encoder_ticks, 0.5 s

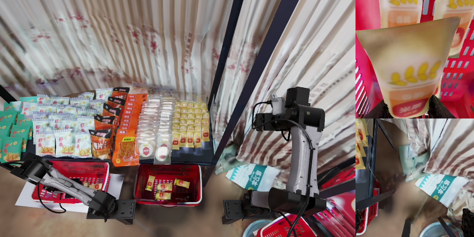R joints -12 77 99 -85 -6 -12, 273 -349 752, 46 1 -89, 1 -100 -1, 94. L joints 68 152 67 -15 10 -24, 139 572 214, 10 -22 -97, 99 5 9, 33. Camera -154 32 1415, 56 -2 -83, 0 -100 2
1907,2921,3171,1083,1980,1916,94,2820,3775,2814,1881,2157,1778,33

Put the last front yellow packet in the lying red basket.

1907,2921,3171,1083,1980,1916,94,2814,3825,2846,1923,2185,1763,29
